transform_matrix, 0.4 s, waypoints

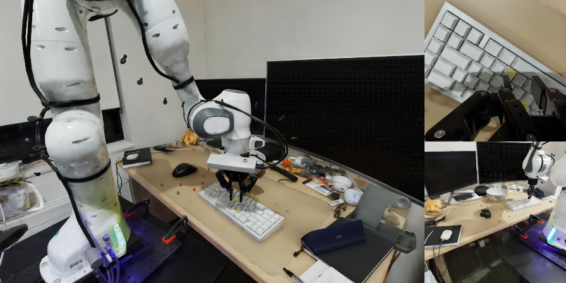R 321 -257 83, -1 0 -100, -25 97 0, 30. Camera -217 -560 503, 76 56 -34, 58 -81 -4
matrix: -0.967 -0.254 -0.010 0.321 -0.254 0.967 0.000 -0.257 0.010 0.003 -1.000 0.083; gripper: 0.030

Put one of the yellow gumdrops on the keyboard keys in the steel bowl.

matrix: -0.966 -0.257 -0.003 0.324 -0.257 0.966 -0.006 -0.264 0.004 -0.005 -1.000 0.046; gripper: 0.031
